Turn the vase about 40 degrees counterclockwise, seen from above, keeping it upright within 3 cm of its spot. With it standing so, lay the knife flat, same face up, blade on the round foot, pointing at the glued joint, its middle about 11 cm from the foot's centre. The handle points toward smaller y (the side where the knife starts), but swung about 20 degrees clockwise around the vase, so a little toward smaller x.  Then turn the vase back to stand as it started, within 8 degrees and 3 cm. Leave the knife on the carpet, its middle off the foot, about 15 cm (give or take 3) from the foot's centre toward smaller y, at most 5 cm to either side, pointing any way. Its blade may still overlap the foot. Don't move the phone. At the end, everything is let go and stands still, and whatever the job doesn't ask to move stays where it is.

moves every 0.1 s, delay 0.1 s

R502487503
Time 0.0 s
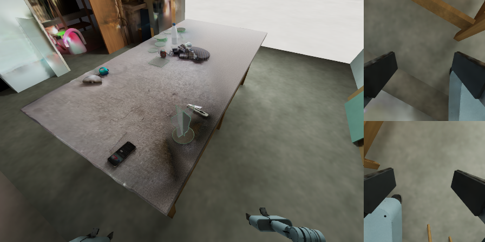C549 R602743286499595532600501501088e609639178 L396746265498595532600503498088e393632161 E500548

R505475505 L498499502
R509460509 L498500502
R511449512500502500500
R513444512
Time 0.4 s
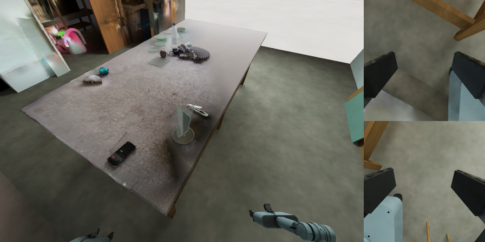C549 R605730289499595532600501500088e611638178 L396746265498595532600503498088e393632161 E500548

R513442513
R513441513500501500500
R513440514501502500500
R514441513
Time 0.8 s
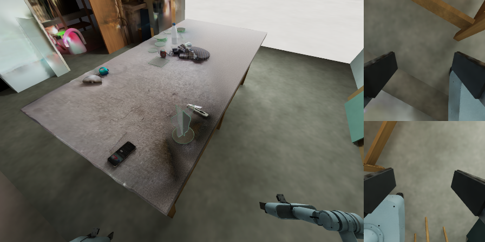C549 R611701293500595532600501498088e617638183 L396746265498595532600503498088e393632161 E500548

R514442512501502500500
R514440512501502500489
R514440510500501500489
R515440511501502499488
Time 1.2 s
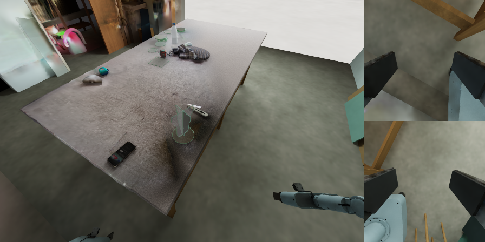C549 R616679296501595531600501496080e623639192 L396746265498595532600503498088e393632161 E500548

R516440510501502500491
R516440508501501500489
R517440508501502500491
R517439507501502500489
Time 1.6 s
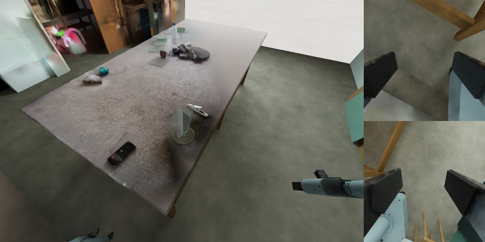C549 R623653299502595531600500494065e630637211 L396746265498595532600503498088e393632161 E500548

R517438506501501500491e527479554
R515446505501501500489e526477546
R516454503501501499491
R511466502501501500489
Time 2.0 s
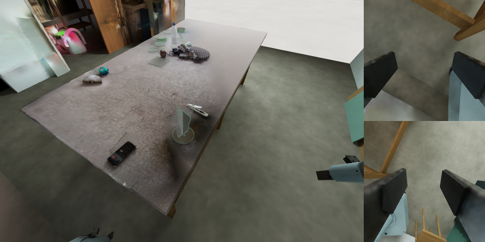C549 R629629300503595532600500492051e640629231 L396746265498595532600503498088e393632161 E500548

R508475502501501500491
R504487501
R501497501
hold
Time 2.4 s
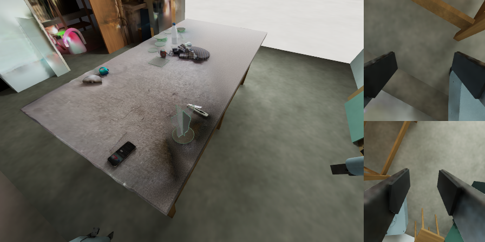C549 R632620301504594533600499492042e643624240 L396746265498595532600503498088e393632161 E500548

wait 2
B501499505
B502499511
B502498515
B503498519
B504497520
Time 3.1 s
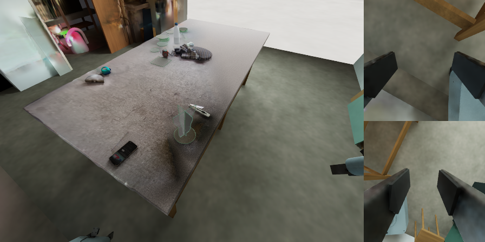C549 R632620301503594533600500492042e643624240 L396746265498595532600503498088e393632161 E500548

B504497520
B504497521
B504497521
B504497521
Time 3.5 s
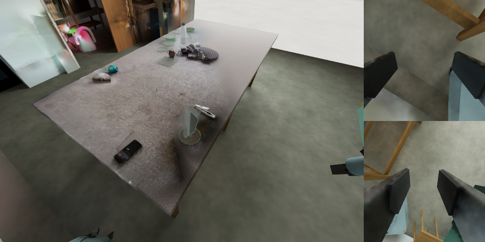C549 R632620301503594533600500492042e643624239 L396746265498595532600503498088e393632161 E500548

B504497521
B504497521
B504497521
B504496521
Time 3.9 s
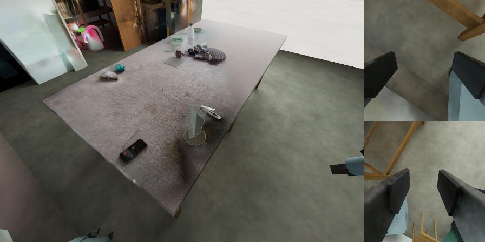C549 R632620301503594533600500492042e643624239 L396746265498595532600503498088e393632161 E500548

B504496521
B504496521
B504497521
B504497521
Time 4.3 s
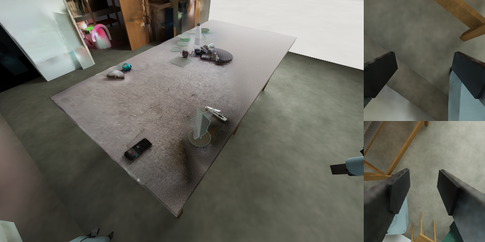C549 R632620301503594533600500492042e643624239 L396746265498595532600503498088e393632161 E500548

B504497521
B504497521
B504497521
B503497521
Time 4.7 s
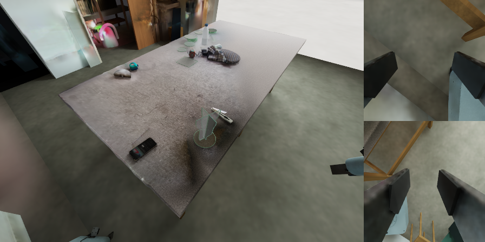C549 R632620301503594533600500492042e643624239 L396746265498595532600503498088e393632161 E500548

B503497521
B504497521
B504496521
B504496521
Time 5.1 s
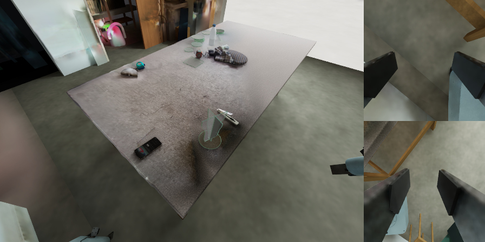C549 R632620301503594533600500492042e643624239 L396746265498595532600503498088e393632161 E500548

B504496521
B504497521
B504497521
B504497521
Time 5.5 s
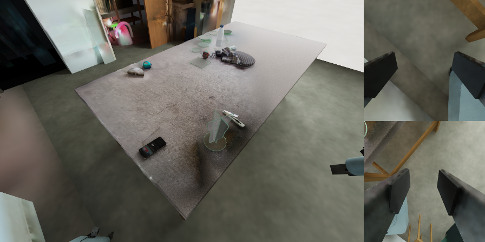C549 R632620301503594533600500492042e643624239 L396746265498595532600503498088e393632161 E500548

B503497521
B503497521
B503497521
B504496521
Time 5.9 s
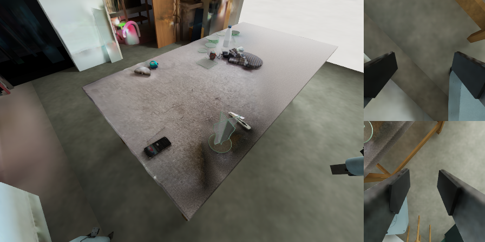C549 R632620301503594533600500492042e643624240 L396746265498595532600503498088e393632161 E500548

B504496521
B504496521
B504497521
B504497521
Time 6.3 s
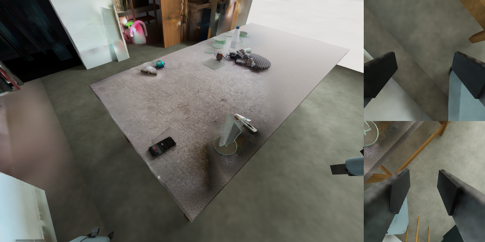C549 R632620301503594533600500492042e643624239 L396746265498595532600503498088e393632161 E500548

B503497521
B503497521
B503496521
B504496521
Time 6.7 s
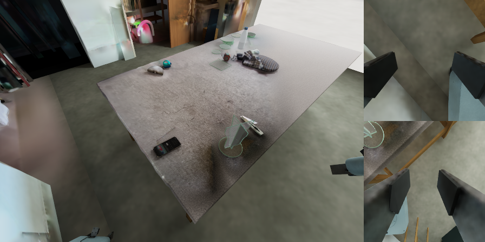C549 R632620301503594533600500492042e643624240 L396746265498595532600503498088e393632161 E500548

B504496521
B504497520
B504497521
B503497521
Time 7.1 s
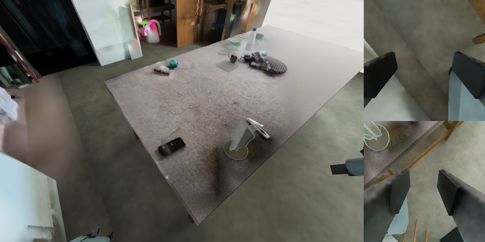C549 R632620301503594533600500492042e643624240 L396746265498595532600503498088e393632161 E500548

B503497521
B503496521
B504496521
B504496521
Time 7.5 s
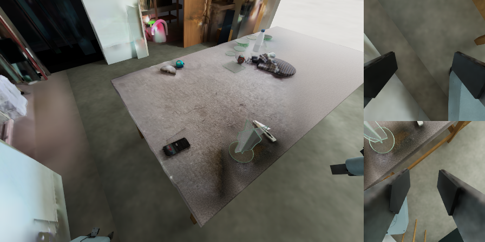C549 R632620301503594533600500492042e643624240 L396746265498595532600503498088e393632161 E500548

B504497521
B503497521
B503497521
B503497521
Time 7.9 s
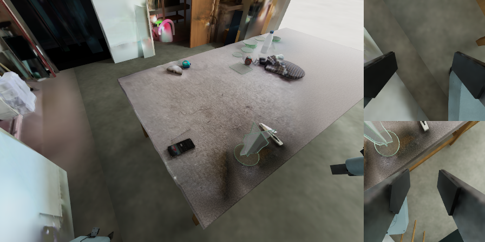C549 R632620301503594533600500492042e643624240 L396746265498595532600503498088e393632161 E500548

B504496521
B504496521
B504496521
B503497521
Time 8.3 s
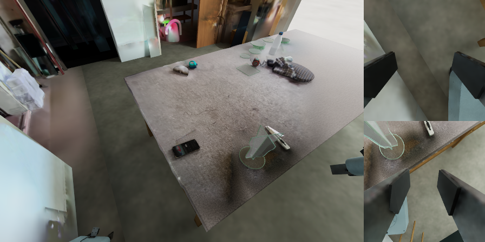C549 R632620301503594533600500492042e643624239 L396746265498595532600503498088e393632161 E500548

B503497521
B503497521
B503496521
B503496521
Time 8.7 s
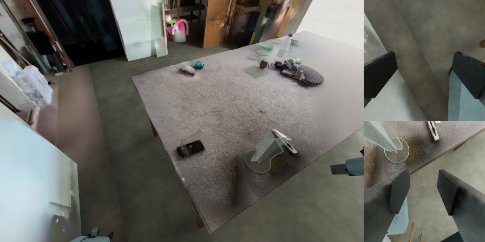C549 R632620301503594533600500492042e643624239 L396746265498595532600503498088e393632161 E500548

B503496521
B504497521
B504497521
B504497521
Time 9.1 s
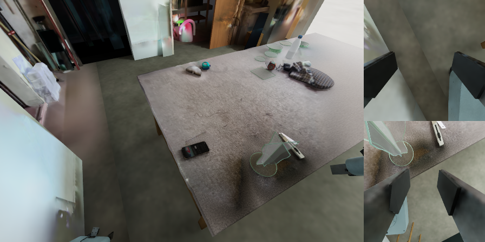C549 R632620301503594533600500492042e643624239 L396746265498595532600503498088e393632161 E500548

B503497521
B503497521
B503497521
B504497521
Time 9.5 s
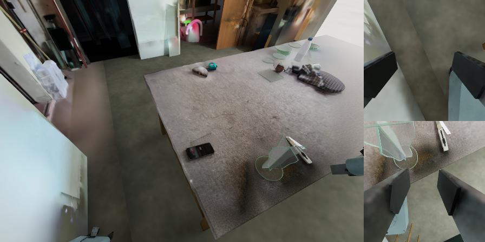C549 R632620301503594533600500492042e643624239 L396746265498595532600503498088e393632161 E500548

B504497521
B504497521
B504497521
B504497521
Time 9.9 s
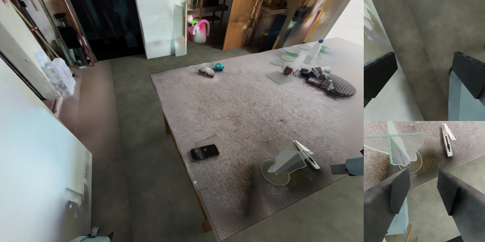C549 R632620301503594533600500492042e643624239 L396746265498595532600503498088e393632161 E500548

B503497521
B503497521
B504497521
B504497521
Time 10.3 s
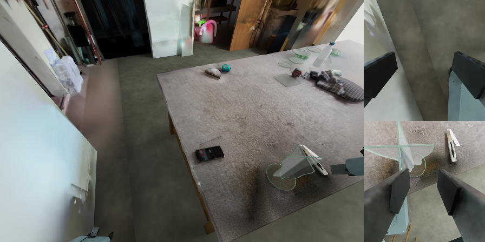C549 R632620301503594533600500492042e643624239 L396746265498595532600503498088e393632161 E500548

B504497521
B504498520
B503498515
B502499509
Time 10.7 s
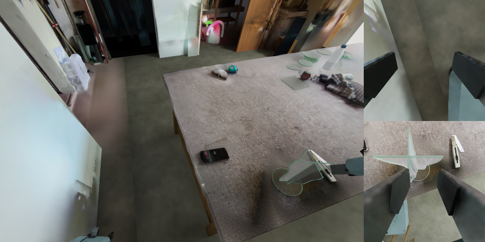C549 R632620301503594533600500492042e643624239 L396746265498595532600503498088e393632162 E500548

hold
hold
hold
hold
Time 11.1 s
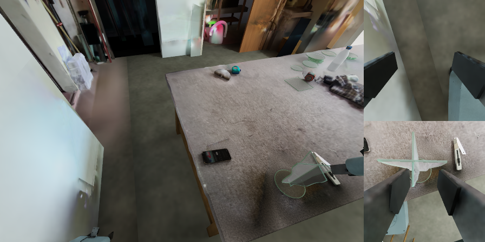C549 R632620301503594533600500492042e643624239 L396746265498595532600503498088e393632161 E497549

hold
E313560
E313560
E359522
E429502
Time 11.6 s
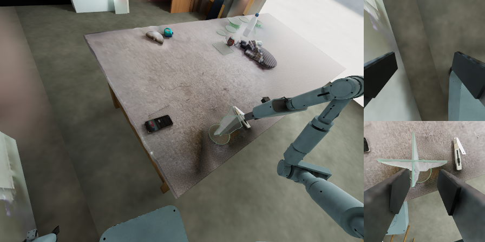C552 R585618356487594530591500541042e624622308 L396744211483595527589503546088e443630118 E473560

E482500
hold
hold
R497501499
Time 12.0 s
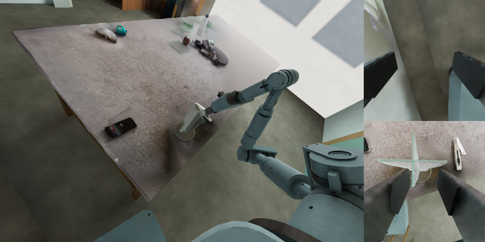C551 R578619361485594530589500546042e620623315 L397744205481595526586503551088e450631115 E463560

R494502497499499500500
R491508496498499499500
R490513496497500499500
R491523496496499498500
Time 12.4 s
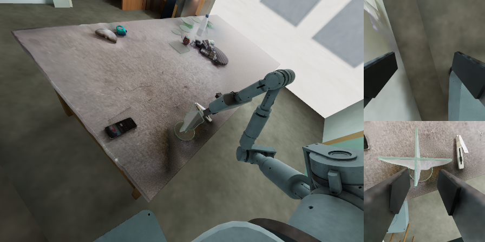C551 R576621359486595527589500546042e620624313 L397744205481595526586503551088e450631115 E463560

R493531497496499498500e511508484
R497529497497500499500e515507482
R499525498
R500517498
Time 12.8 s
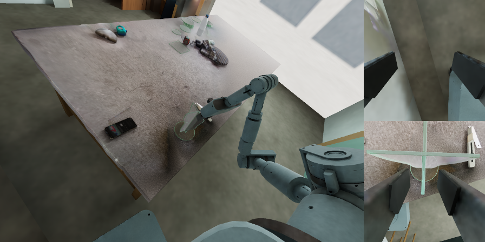C551 R573632359487596524588501547042e622626308 L397744205481595526586503551088e450631115 E463560

R501510498
R500505499500500500460
R500502500500500500460
R500500500500500499476
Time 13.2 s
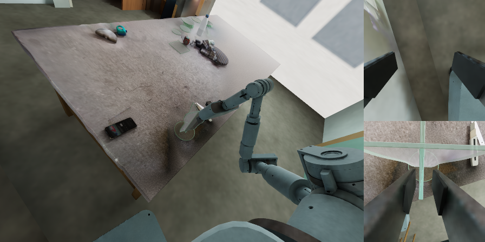C551 R573636358487596523588500547005e624628305 L397744205481595526586503551088e450631115 E463560

hold
hold
hold
R501496500500499500497
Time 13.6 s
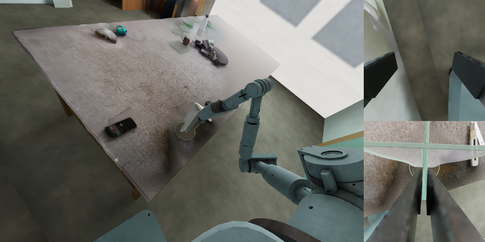C551 R573635358488596523588500547005e624628305 L397744205481595526586503551088e450631115 E463560

R501492500500498500497
R501493501500493500497
R502495503500488500497
R505497504500484500497
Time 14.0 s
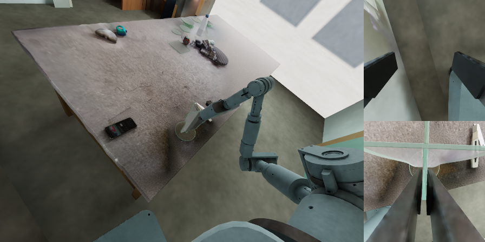C551 R574634358486597521584500554005e625627306 L397744205481595526586503551088e450631115 E463560

R506498504500480500497
R506500504500479500497e525488504
R505500505500479500497e524487504
R506501505500480499497
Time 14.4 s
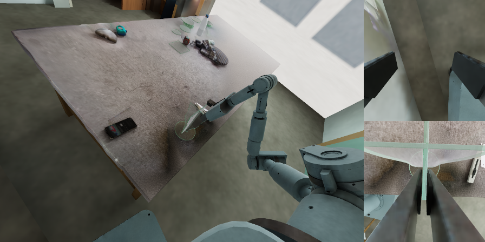C551 R576633360479597515560501580005e633622308 L397744205481595526586503551088e450631115 E463560

R505502506500481499497
R504503505500485500497
R502505503500489500497
R501507501499494499497
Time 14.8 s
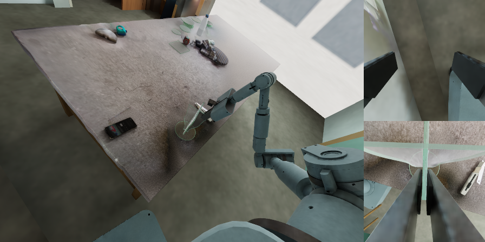C551 R577634362476597510541500591005e638619309 L397744205481595526586503551088e450631115 E463560

R501507501499498500497
R500503500500499500537
R501501499500500499537
R500500500500500500522
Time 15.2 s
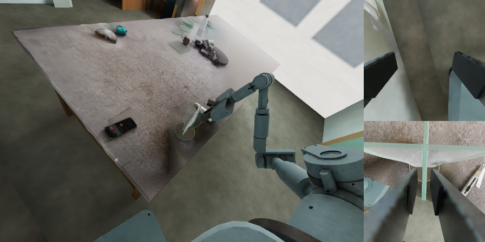C551 R577636362476597509537500593039e639619309 L397744205481595526586503551088e450631115 E463560

hold
hold
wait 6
R510507496
R520513493
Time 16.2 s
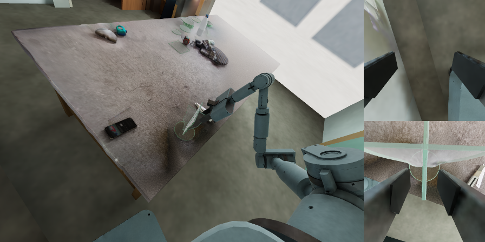C551 R578636362476596510537500593041e641619307 L397744205481595526586503551088e450631115 E463560

R528518490500502500500
R533521489500503500500
R528519502499505499500
R520515516499507499500
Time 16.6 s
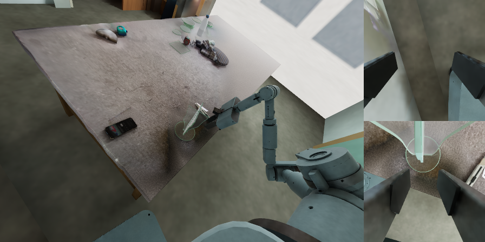C551 R589643359476596511540500592041e649619296 L397744205481595526586503551088e450631115 E463560

R518514534500512500500
R520516547499517500500
R519516551499519499500
R518516551499519499500
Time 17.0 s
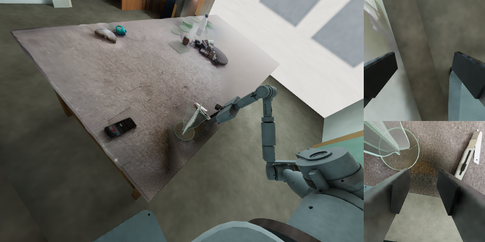C551 R599651378480597515561500579041e648618299 L397744205481595526586503552088e450631115 E463560

R517518551499516499500
R516520550499514498500
R512522538499509499500
R507522528
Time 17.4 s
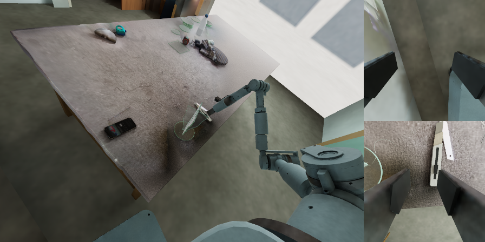C551 R606659399486597518576499565041e642618308 L397744205481595526586503552088e450631115 E463560

R504522516499500500504
R502522506
R500519502
R500516500
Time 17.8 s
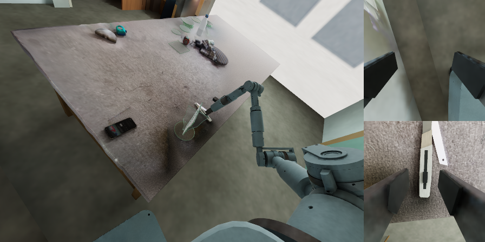C551 R607667404486597518576499565045e640618310 L397744205481595526586503552088e450631115 E463560

R499508500
R499502499
hold
hold
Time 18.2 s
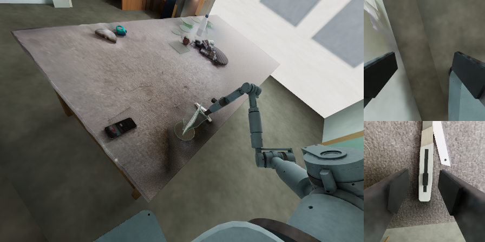C551 R607670404486597518576500565045e639618309 L397744205481595526586503552088e450631115 E463560

R500504502
R501508503
R501513502
R500518502
R499516500
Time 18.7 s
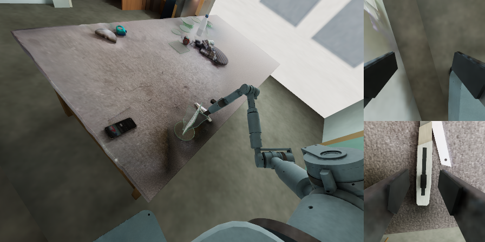C551 R608674405486597518576499565045e639619309 L397744205481595526586503552088e450631115 E463560

R500512499
R500508500
R500505499
R500502500500501500472
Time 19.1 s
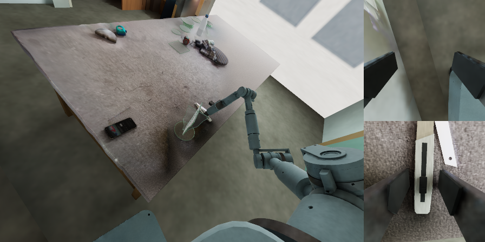C551 R607678405486597518576500565045e638620308 L397744205481595526586503552088e450631115 E463560

R500501500500501500472
R500501500500500500487
R500500499500500500490
R500500499500500500490
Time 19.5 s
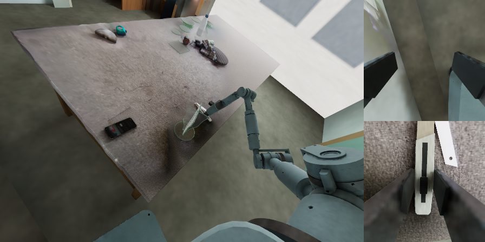C551 R607678405486597518577500564027e638620308 L397744205481595526586503552088e450631115 E463560

R500501500500500500490
R500495500
R500488500
R500485500
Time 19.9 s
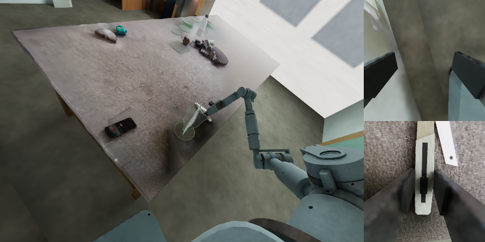C551 R607678405486597517577500564027e638620308 L397744205481595526586503552088e450631115 E463560

R499484500
R500490501
R500498501
hold
